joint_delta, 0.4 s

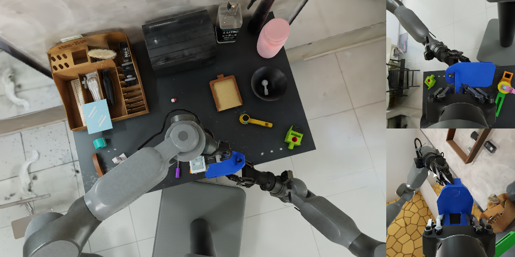R joints 25 31 -97 103 122 27 -60, 419 -2 191, 16 93 34, 85 4 -52, 54. L joints 104 60 -85 -89 -47 -31 62, 456 1 265, -6 -50 -87, -32 83 -46, 20. Camera 421 114 1150, 12 1 -99, 14 -99 1

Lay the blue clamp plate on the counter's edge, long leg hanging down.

R500500500499501500500486 L485471455554451485610501
